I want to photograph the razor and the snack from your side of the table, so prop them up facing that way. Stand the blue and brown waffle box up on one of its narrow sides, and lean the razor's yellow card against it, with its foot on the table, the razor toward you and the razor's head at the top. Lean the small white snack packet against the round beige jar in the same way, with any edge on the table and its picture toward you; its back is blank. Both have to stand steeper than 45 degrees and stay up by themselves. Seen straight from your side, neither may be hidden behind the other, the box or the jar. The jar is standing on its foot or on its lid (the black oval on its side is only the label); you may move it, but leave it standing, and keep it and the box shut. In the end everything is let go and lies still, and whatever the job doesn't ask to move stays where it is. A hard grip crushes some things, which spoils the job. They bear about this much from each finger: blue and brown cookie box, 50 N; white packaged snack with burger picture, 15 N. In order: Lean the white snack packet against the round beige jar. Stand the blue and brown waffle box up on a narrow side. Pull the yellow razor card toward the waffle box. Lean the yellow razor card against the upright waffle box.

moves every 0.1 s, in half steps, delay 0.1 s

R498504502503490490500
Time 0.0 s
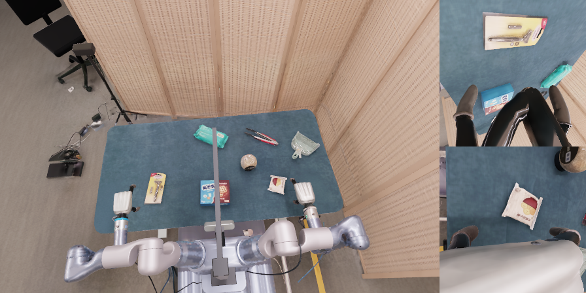C561 R586812355467588533487461591097e613733288 L387805346549574547482456588096e372731269

R497508506504480482500
R495518514504470474500
R492526519507466470500
R488536527507460465500
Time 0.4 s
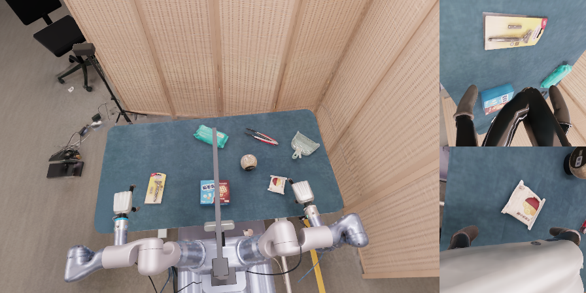C561 R586815357476592531465462585097e613734292 L387805346549574547482456588096e372731269

R485544531508456461500
R483546535510454461500
R483548535510456461500
R483550537510456461500
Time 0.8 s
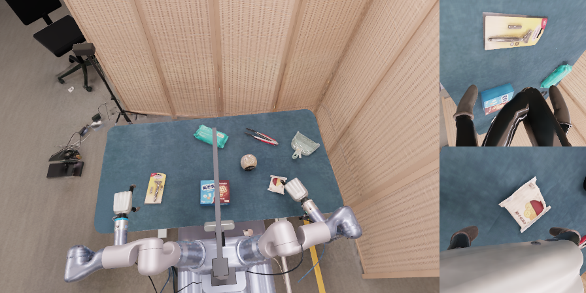C561 R583824362492594532432472567097e610739300 L387805346549574547482456588096e372731269

R483550537508456461500
R485544533507460465500
R485538529507464468500
R486532523506470474500
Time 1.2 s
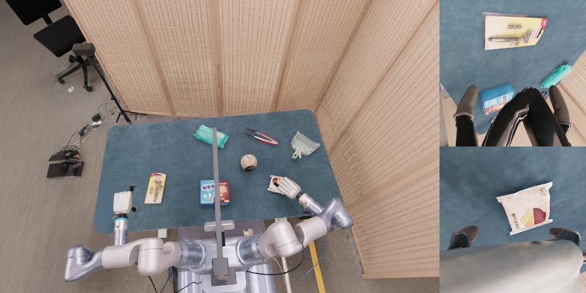C561 R580832368507593536411489544097e607743308 L387805346549574547482456588096e372731269

R486528519506474478500
R484524517503480484500
R484524517501486488500
R489514509501494494500
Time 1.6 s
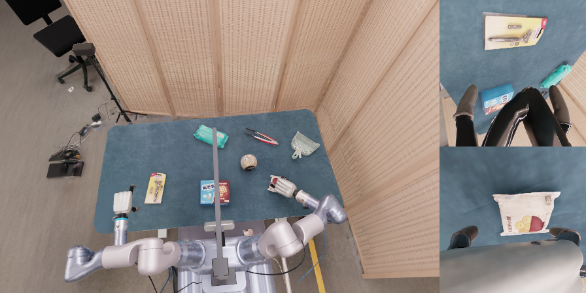C561 R578837372512591540405499531097e604746312 L387805346549574547482456588096e372731269

R494506503
hold
hold
hold
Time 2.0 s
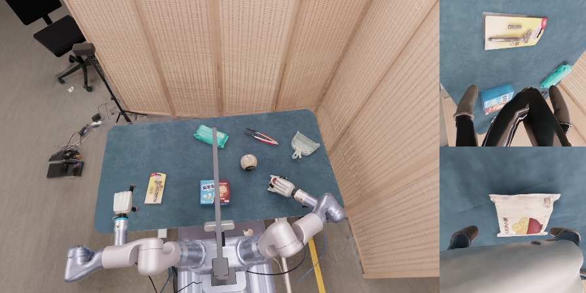C561 R577838372513591540405500530097e603746313 L387805346549574547482456588096e372731269

hold
R494504501
R491508505
R489510507
R491510509
R493510509
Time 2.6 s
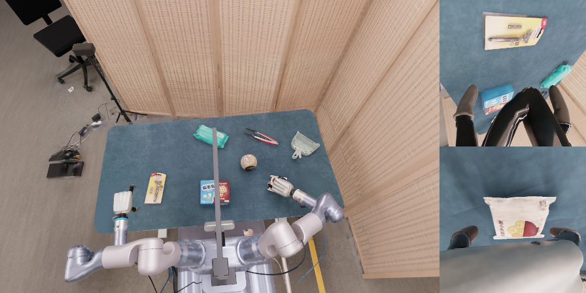C561 R575840373513591540405500530097e602748314 L387805346549574547482456588096e372731269

R493508507
R495510506
R498512504
R500514504
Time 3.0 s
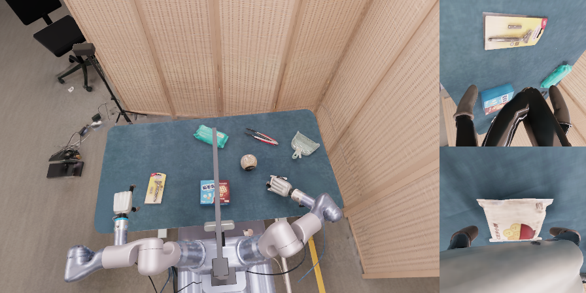C561 R574842374513591540405500530097e601750314 L387805346549574547482456588096e372731269

R500514502
R500514502
R500514500
R502516498
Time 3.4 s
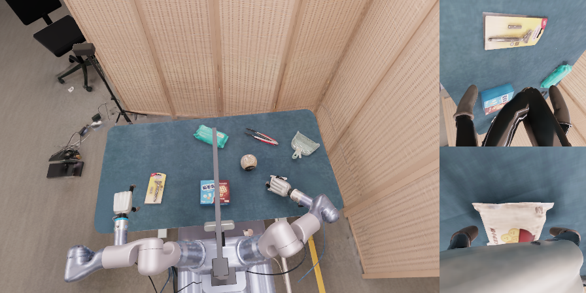C561 R574844375513591540405500530097e600753314 L387805346549574547482456588096e372731269

R502510498
R500508496
R500508496
R502510496
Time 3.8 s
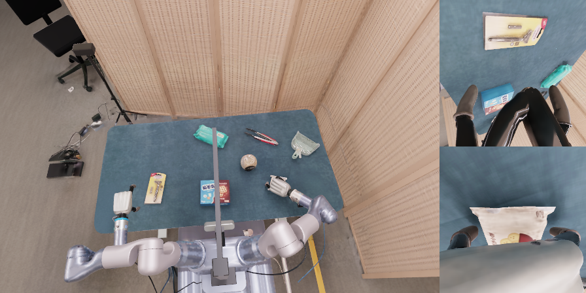C561 R574846375513591541405500530097e599755314 L387805346549574547482456588096e372731269

R502510498
R502510498
R500508496
R502508496
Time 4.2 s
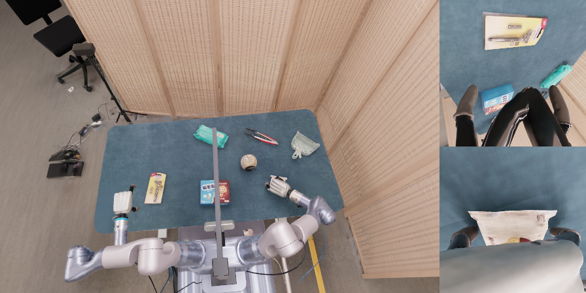C561 R574848375513591540405500530097e598757313 L387805346549574547482456588096e372731269

R502508496
R502510498
R500500500
R500500500500500500500
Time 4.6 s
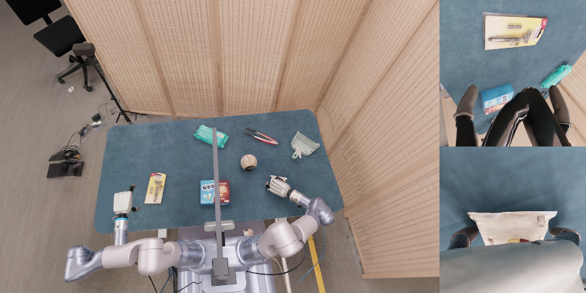C561 R574848375512590541405499530097e598759313 L387805346549574547482456588096e372731269

hold
hold
R500500498500500500488
R500500498500500500488
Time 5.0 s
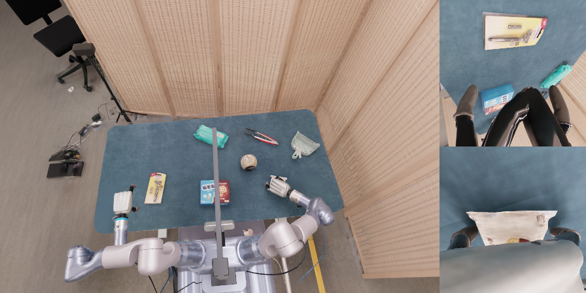C561 R574848375512590541405499530095e598759313 L387805346549574547482456588096e372731269

R500500498500500500479
R502500498500500500486
R502498498500500500495
R500498500
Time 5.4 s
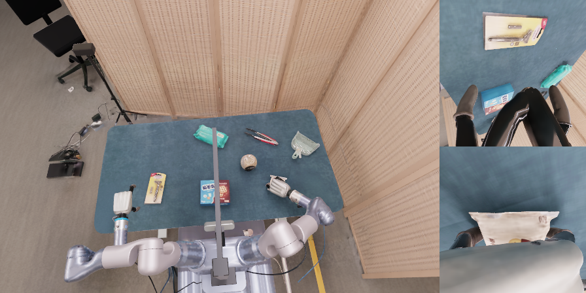C561 R574848375512590541405499530072e598759313 L387805346549574547482456588096e372731269

hold
hold
hold
R502488500
R500476500
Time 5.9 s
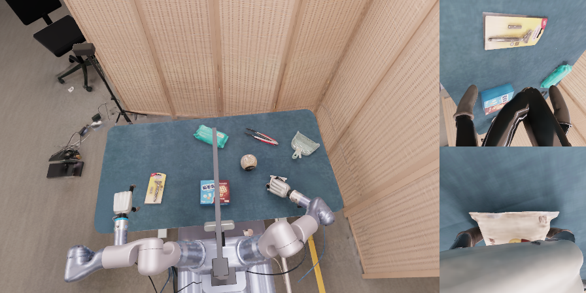C561 R574848374512590541405499530072e599756313 L387805346549574547482456588096e372731269

R500452502
R500436504
R501454506
R503482506
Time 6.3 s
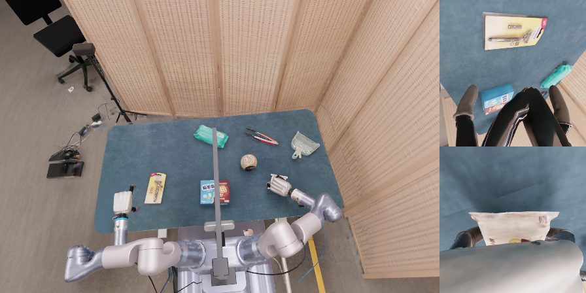C561 R574838374512590541405499530072e602748314 L387805346549574547482456588096e372731269

hold
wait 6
R498498502491512507500
R498496504483524513500
R495490512476532518500
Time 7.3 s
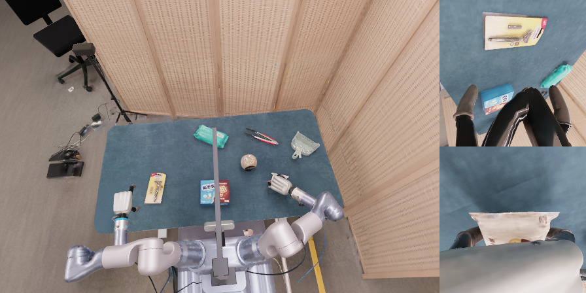C561 R574838375511593535408497538072e602744315 L387805346549574547482456588096e372731269

R493486515472538522500
R488480521470542523500
R482476522468546525500
R480474526468548525500
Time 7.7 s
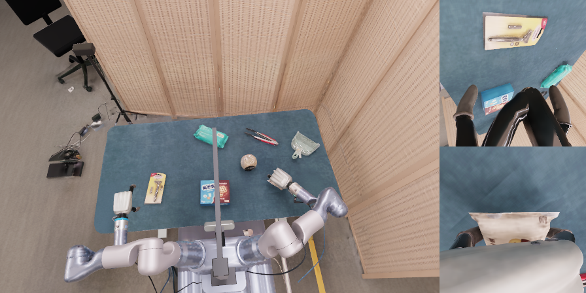C561 R573835379502599512425494566072e603736317 L387805346549574547482456588096e372731269

R476474524468548525500
R474476524468550525500
R470476521470550523500
R464476521474552522500
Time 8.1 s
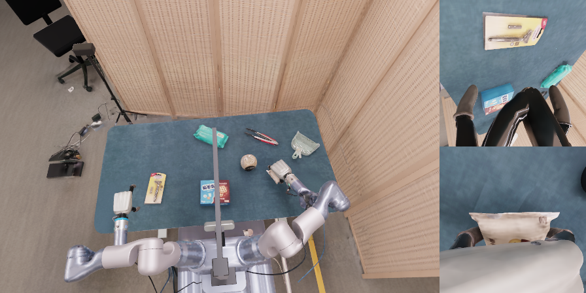C561 R570832384487599494452499588072e601728321 L387805346549574547482456588096e372731269

R460478519476554522500
R454478518480554522500
R452478520484554519500
R452482518491556515500
